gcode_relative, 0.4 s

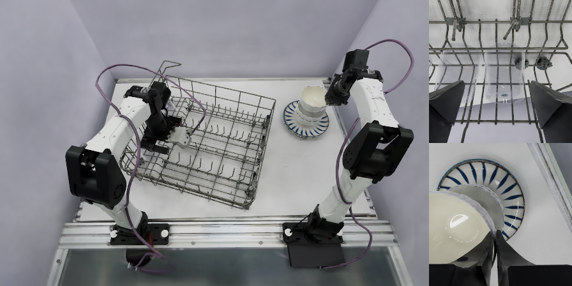R 466 -422 181, 52 -26 -82, -50 -86 -5, 6. L 307 251 157, 1 -7 -100, -95 30 -3, 83. Camera -111 43 856, 50 0 -87, -1 -100 0

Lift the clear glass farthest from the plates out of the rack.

T1 G91 G1 X-1.8 Y0.9 Z-2.3 A0.1 B0.4 C0.2 S0.0
T2 G91 G1 X0.2 Y0.5 Z0.8 A-0.3 B-0.3 C-0.1 S83.0
